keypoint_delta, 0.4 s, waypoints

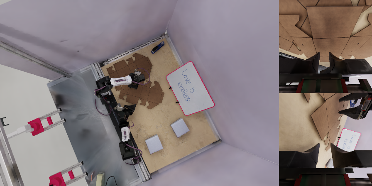R -52 1443 10, 29 55 79, 34 -83 45, 41. L -59 1447 185, 0 100 0, 96 0 -29, 36. Camera 1490, 0 100 9, 100 0 0

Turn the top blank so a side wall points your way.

R500511507504496501500503497 L500500500505500499496500501
